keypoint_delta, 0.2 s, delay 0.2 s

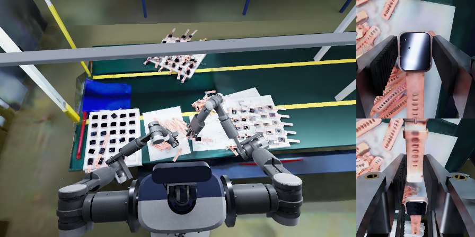R 64 1209 530, -29 95 -12, 36 -1 -93, 17. L -19 1211 495, 31 94 12, 37 0 -93, 35. Camera 1314, 0 88 48, 100 0 0

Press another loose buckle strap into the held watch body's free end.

R483500492506499484493499515 L500500500487500533513500467
